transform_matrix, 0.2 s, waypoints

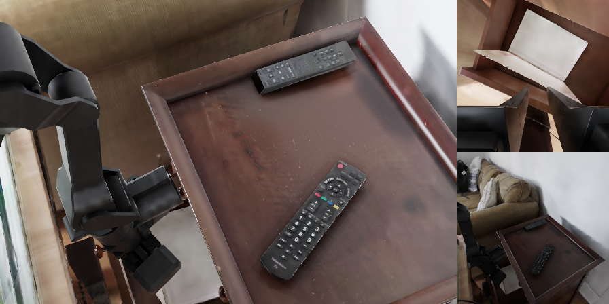R 217 43 162, 14 14 -98, 43 -90 -7, 24. Camera 236 -339 1013, 18 50 -85, 94 -34 0
matrix: 0.891 0.430 0.145 0.217 0.411 -0.901 0.141 0.043 0.191 -0.066 -0.979 0.162; gripper: 0.024

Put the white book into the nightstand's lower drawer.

matrix: 0.949 0.281 0.144 0.210 0.266 -0.957 0.113 0.043 0.170 -0.069 -0.983 0.162; gripper: 0.015
